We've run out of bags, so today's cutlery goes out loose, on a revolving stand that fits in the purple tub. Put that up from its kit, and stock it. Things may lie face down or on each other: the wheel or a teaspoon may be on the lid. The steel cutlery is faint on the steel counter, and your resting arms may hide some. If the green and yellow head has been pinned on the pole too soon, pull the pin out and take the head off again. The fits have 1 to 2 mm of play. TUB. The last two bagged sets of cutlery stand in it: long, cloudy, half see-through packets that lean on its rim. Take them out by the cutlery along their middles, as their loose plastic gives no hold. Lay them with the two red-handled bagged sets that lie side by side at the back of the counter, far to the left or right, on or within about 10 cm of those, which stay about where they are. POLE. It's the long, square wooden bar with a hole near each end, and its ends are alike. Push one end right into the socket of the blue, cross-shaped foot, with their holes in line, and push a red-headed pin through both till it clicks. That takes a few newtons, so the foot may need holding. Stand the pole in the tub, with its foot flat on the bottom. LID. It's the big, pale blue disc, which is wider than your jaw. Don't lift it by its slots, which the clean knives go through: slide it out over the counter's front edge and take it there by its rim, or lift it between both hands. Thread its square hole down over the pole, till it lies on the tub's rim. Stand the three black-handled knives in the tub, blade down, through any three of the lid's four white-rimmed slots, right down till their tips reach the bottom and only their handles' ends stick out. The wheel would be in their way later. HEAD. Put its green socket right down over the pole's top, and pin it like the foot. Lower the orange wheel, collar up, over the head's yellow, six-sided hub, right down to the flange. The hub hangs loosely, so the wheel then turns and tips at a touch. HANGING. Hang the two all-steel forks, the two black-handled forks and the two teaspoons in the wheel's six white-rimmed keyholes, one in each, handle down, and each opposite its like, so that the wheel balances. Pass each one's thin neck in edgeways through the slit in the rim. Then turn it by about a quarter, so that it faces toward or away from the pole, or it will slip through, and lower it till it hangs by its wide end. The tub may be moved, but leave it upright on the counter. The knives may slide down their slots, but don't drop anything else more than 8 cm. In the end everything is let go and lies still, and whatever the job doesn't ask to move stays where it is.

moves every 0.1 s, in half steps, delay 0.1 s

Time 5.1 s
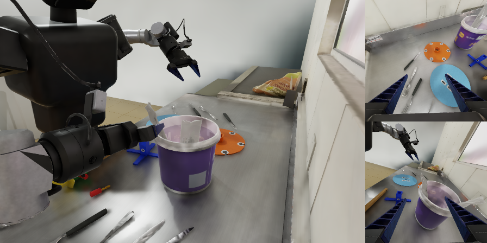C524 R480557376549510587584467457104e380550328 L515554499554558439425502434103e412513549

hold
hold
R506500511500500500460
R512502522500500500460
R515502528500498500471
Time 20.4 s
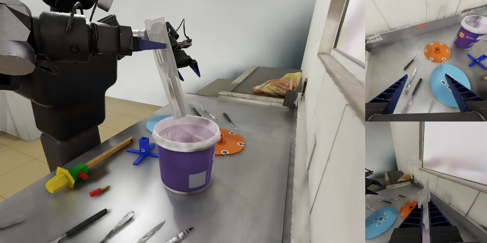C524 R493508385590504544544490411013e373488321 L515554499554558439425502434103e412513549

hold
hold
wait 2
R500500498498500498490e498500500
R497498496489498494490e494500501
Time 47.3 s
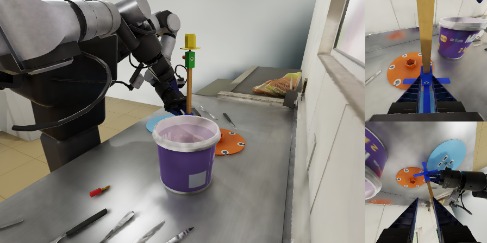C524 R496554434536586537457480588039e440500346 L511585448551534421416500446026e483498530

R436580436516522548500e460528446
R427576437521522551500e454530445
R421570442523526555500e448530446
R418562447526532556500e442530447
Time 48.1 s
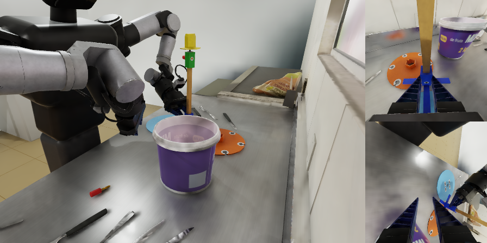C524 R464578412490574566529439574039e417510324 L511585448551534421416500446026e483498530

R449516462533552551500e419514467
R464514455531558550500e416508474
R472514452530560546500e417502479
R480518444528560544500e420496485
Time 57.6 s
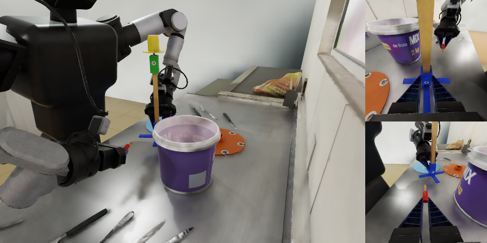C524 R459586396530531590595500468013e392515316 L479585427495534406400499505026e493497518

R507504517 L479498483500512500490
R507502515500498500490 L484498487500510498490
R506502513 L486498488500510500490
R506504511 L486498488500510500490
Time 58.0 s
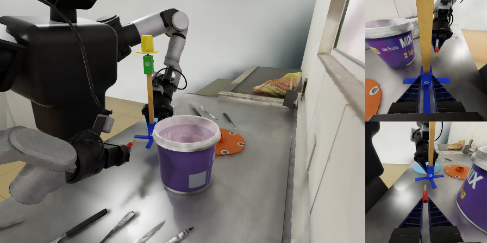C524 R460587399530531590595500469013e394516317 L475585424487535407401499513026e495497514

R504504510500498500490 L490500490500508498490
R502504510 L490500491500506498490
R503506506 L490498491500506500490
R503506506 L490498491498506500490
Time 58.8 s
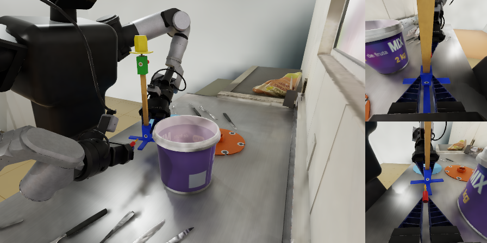C524 R462588402529531591595500470013e396518317 L470585421478534409403499523026e497497510

R499504506 L493498495
R501504506 L493498493500504500490
R501504506 L493498493500504502490
R501504504 L493498493500506500490
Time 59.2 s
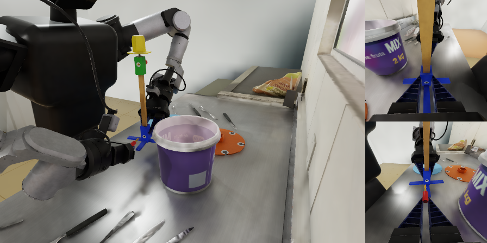C524 R462588403529531591595499470013e397518317 L469585420476535409403499525026e497497508

R501504504 L495500495
R499504504 L495500495500504498490
R499504506 L495500495
R499504506 L495498495498504500490
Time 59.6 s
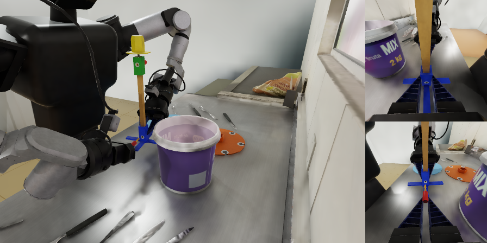C524 R462588404529531591595499470013e397519318 L468585420474535410404499528026e498497507

R501504506 L493498495
R501504504 L497500496
hold
hold
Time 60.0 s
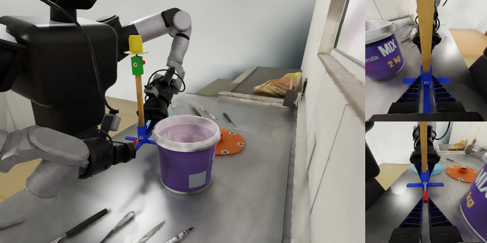C524 R462589405528531591595499470013e398519318 L467585419472534410404499529026e499498506

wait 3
R500502502
R501502506
R501502508
R499502508500500502490
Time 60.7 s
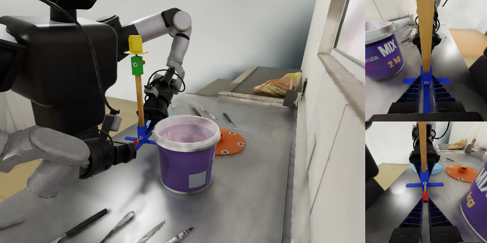C524 R463589406529531591595500470013e398519318 L467585419472534410404499529026e499498506

R499502508
R502502510
R502500510
R502498510
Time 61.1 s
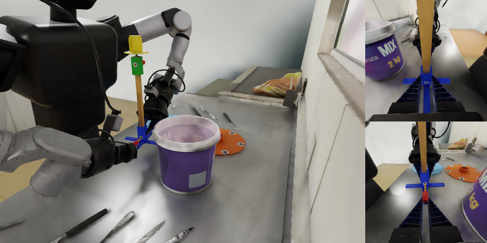C524 R463590407529531590595501470013e399520318 L467585419472534410404499529026e499498506

R502498510
R502498510
R504498510
R504498510
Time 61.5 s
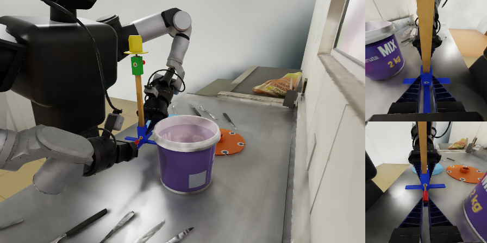C524 R463590409529531591595501470013e400521318 L467585419472534410404499529026e499498506

R501498506
hold
hold
hold
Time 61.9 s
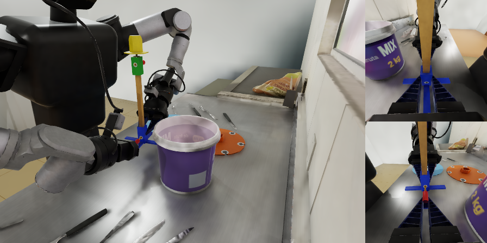C524 R464590410529531591595501470013e401521319 L467585419472534410404499529026e499498506

R504498510
R505498517
R506498521
R505500517
R505498515
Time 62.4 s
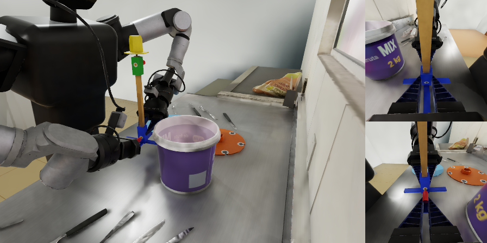C524 R465590413529532590595501469013e402521319 L467585419472534410404499529026e499498506

R501498508
R501498508
R502498512
R504498513
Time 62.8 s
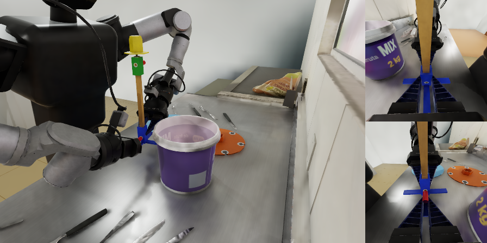C524 R465590414529532590595501470013e403522319 L467585419472534410404499529026e499498506

R504498511
R503498508
R501498506
R501496506
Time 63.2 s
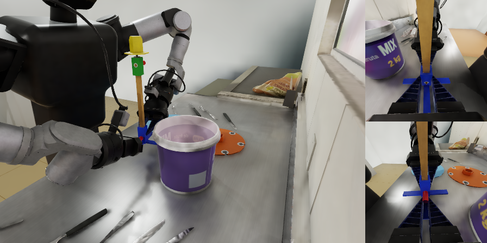C524 R466590415529532590595501469013e404522320 L467585419473534410404499529026e499498506

R501496506
R501496506
R501496506 L498496498
R501496506 L498496498
R501496506 L498496498
R499496506 L498496498
R499496506502500500523 L498496498
R499496504502500500523 L498496498
R501496504500500500517
L502504502
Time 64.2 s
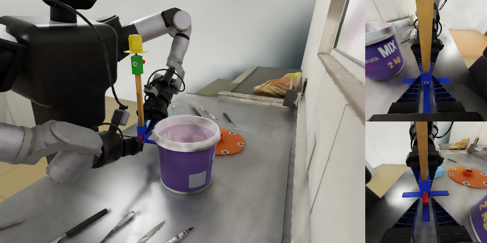C524 R466590416529531591595501469033e404523320 L467584419472534410404499529026e499497506

L502504502
hold
hold
R492486479
R487472458
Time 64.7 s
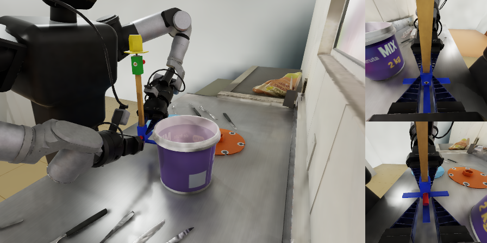C524 R466589417529531590595501469034e404522320 L467585419472534410404499529026e499497506

R486464452
R486464454
R491478473
R497494494
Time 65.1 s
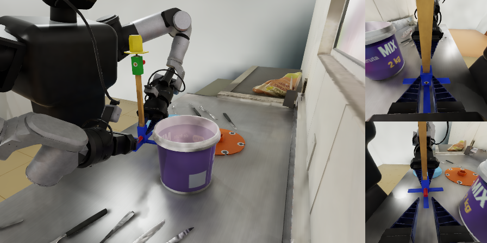C524 R463583406529532590595501469034e397515317 L467585419472534410404499529026e499498506

hold
hold
hold
R507478503502500500500e500494500
R524426510508502497500e491478497
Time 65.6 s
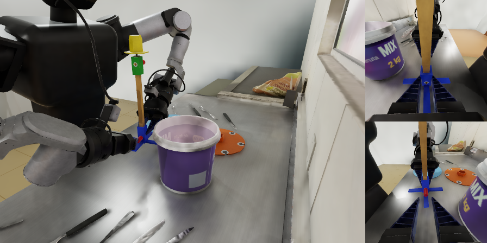C524 R463582406529531590595501469034e396513317 L467585419472534410404499529026e499498506

R534362519513502494500e483460497
R525326528515500491500e475448498
R506326535513496492500e474448500
R488358535509494492500e476456502
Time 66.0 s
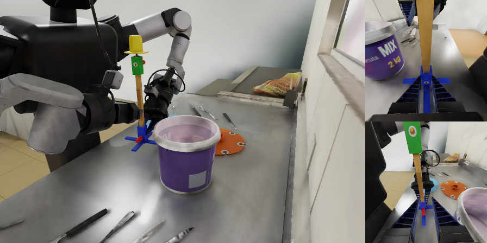C524 R468554410531522592595502467034e393506317 L467585419472534410404499529026e499498506

R484410525505494493500e482472501
R492464512e494490501
R498492502
hold
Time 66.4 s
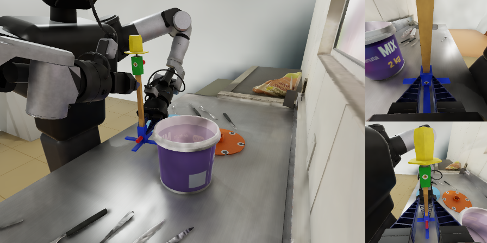C524 R465538414529518594595501470034e390501317 L467585419472534410404499529026e499498506

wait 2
R504500511500500500506
R508504525500500500506
R505504519
R503504516
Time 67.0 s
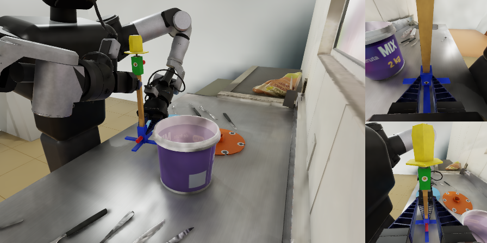C524 R467539417529518594596500470039e392501317 L467585419472534410404499529026e499498506

R507506517
R505506519
R502504512
R501502508
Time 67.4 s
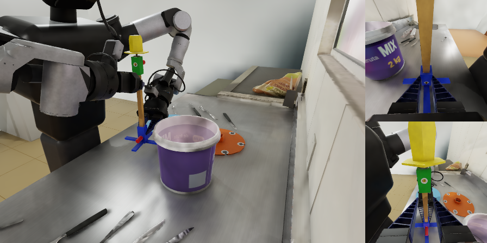C524 R468539420529518594596500470040e395502317 L467585419472534410404499529026e499498506

R504502510
R504504510
R502504510
R502504510
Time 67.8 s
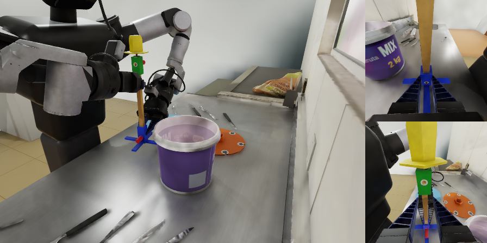C524 R468540422529518594595500470040e397503317 L467585419472534410404499529026e499498506

R502504510
R501502508
R501502504500500500460
R500502502500500500460
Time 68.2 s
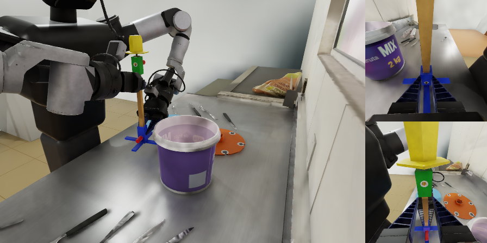C524 R469540423529518594596501470033e398503318 L467585419472534410404499529026e499498506

R500502500500500500475
R500502500500500500488
R500502500500500500487
R500502500500500500487
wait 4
L500498500500502500535
L500498500500502500535
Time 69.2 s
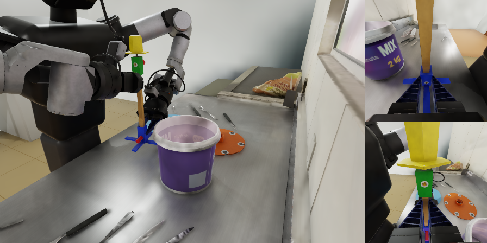C524 R469540424529518594596500471014e398504318 L467585419472534410404499529029e499498506

L500502500502500498527
L500504502502500498508
hold
hold
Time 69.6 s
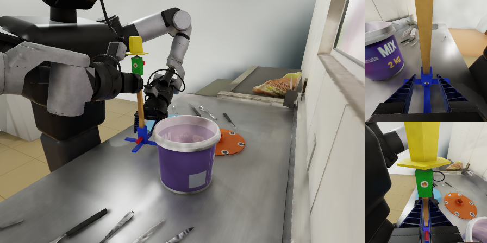C524 R469541424529518594596501470014e398504318 L467585419472534410405500530059e498497506

hold
L512474534
L522446567
L527434577
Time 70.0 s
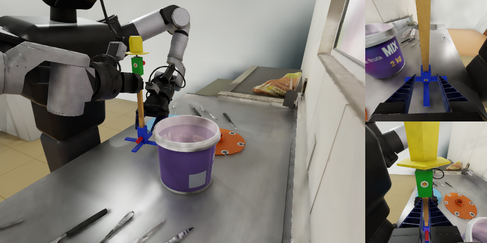C524 R469541424529518594596501470014e398504318 L468581424471534411405499530059e495493510

L527432575
L517462542
L508490509
hold
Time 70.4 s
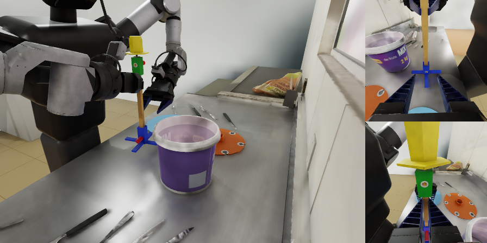C524 R469541424529518594596501470014e398504318 L472571435472534410405500530059e486481519

hold
hold
R501494496501500504490e500492500
R510476486502500510490e500478502
R518454473505500517490e499460506
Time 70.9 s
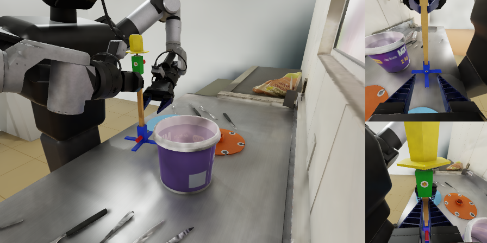C524 R469539423528518594596503471014e398502318 L472571435472534410405500530059e485481519

R524426461508502521490e496444511
R523400456508502521490e490436514
R519376456511502518490e485436517
R509364460515500516490e481440517
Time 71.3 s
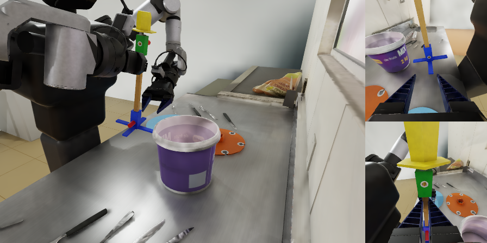C524 R473521416526516595594520471014e397491320 L472571435472534410405500530059e485481519

R498370466514498512490e478450516
R491392473509498507490e480464512
R493434483507500503490e485480507
R499476492e492492503
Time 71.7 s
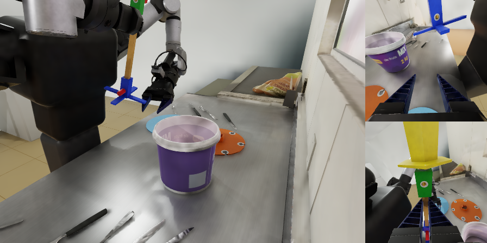C524 R472496410523509597592530475014e393482323 L472571435472534410405500530059e485481519

hold
hold
hold
hold
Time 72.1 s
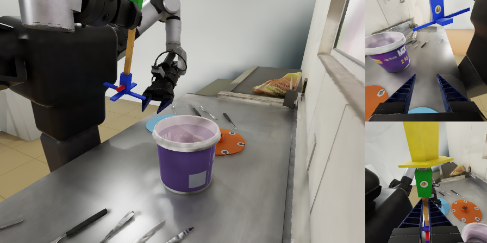C524 R471494409523508597592530475014e393481323 L472571435472534410405500530059e485481519

hold
R511502494498502498490e504500501
R535504480492504491490e516504501
R565508465485508484490e533510501
R591508448484512478490e545518501
R605506436484516476490e549524502
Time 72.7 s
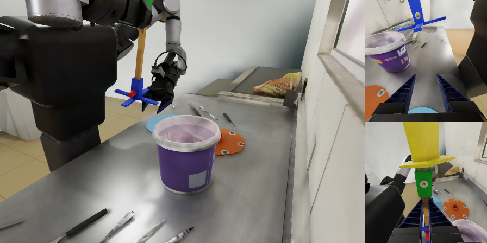C524 R481496404528514595593520469014e397482324 L472571435472534410405500530059e485481519

R607506427484518478490e549528502
R598504431489518482490e543528503
R579504440493516485490e533526503
R548504461496510490490e520518501
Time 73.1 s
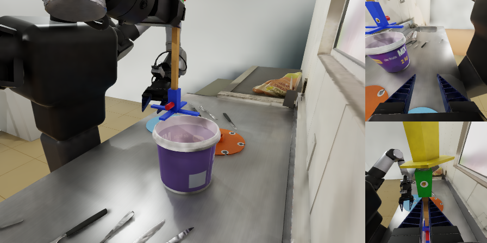C524 R502498390542519589590503457014e406487324 L472571435472534410405500530059e485481519

R518500485e506506501
hold
hold
hold
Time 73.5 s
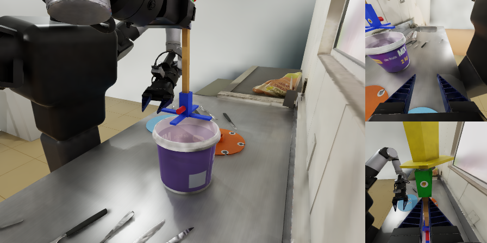C524 R506499386545518587589500454014e409489324 L472571435472534410405500530059e486481518

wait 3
L514500498502502498500e503498493
L547496488503506491500e507490481
L590484469505510481500e512480462
L622462443504512473500e511470447
L636428416501514467500e510464438
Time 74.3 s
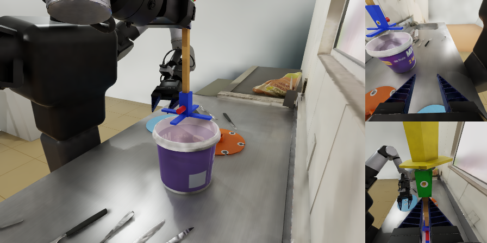C524 R506498386545518587589500454014e409489324 L481570432471538412406504533059e487479515

L630398393496514466500e505462432
L605374379493512469500e499464433
L573370382491512473500e494468442
L542386402490510479500e494476454
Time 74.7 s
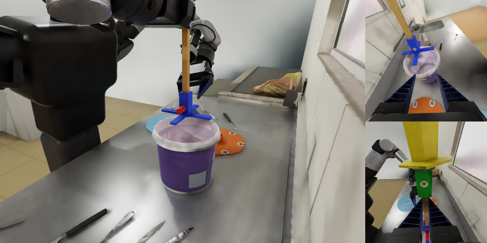C524 R506498386545518587589500454014e409489324 L509547409473543414413526541059e488471500

L520426438494506489500e495486470
L506470477e498494488
L503494495
hold
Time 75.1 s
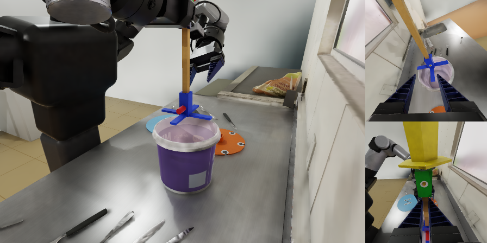C524 R506498386545518587589500454014e409489324 L513534398473542414416534543059e487468495

hold
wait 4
R502530502
R502560502
R500564500
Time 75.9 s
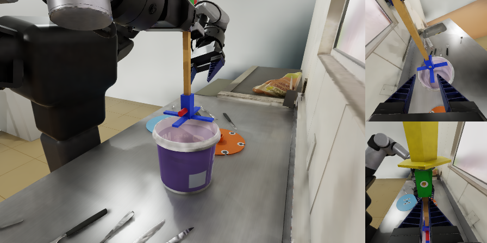C524 R506502386545518587589498454014e409490324 L513534398472542414416534543059e487468494

R498562500
R500568502
R498572502
R498570500
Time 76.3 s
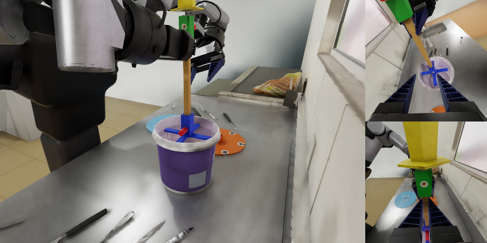C524 R506516386545518587589499454014e409496322 L513534398472542414416534543059e487468494

R498572500
R498576500
R498546500
R498544500
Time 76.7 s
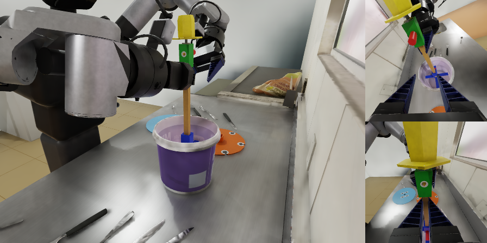C524 R506528387545518587589499454014e409502321 L513534398472542414416534543059e487468494

R500554500
R498560498
R499540496
R500532498
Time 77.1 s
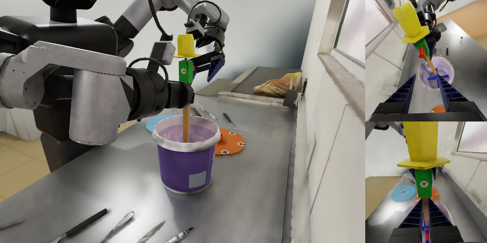C524 R506539387545518587589499455014e410507321 L513534398472542414416534543059e487468494

R500530500
R500530498
R500524498
R500518498
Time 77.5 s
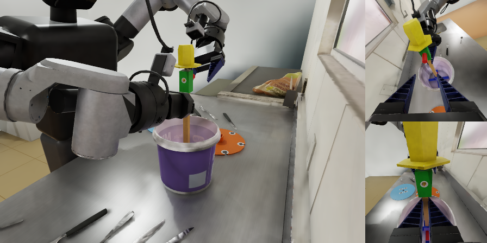C524 R506544387545518587589499454014e411510321 L513534398472542414416534543059e487468494

R500514498
R498514498
R498514500
R498510500
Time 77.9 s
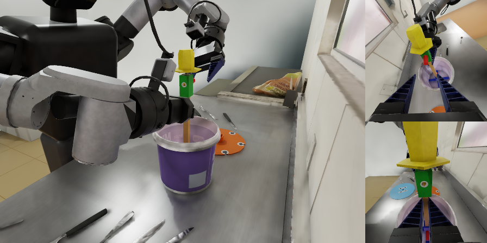C524 R506547387545518587589499454014e411511321 L513534398472542414416534543059e487468494

R498510498
R500512498
R500514498
R498508498
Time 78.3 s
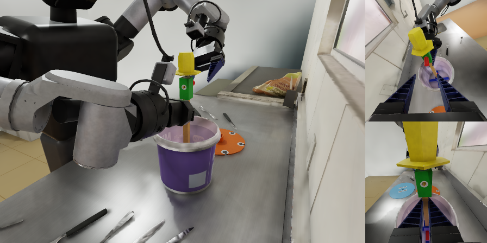C524 R506548387545518587589499454014e411512321 L513534398472542414416534543059e487468494

R498506498
R498504498
R498504498
R498504498
R498504498
R498504498
R498504500
R498504500
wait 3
L492500489500498498476
L486502480500496498476
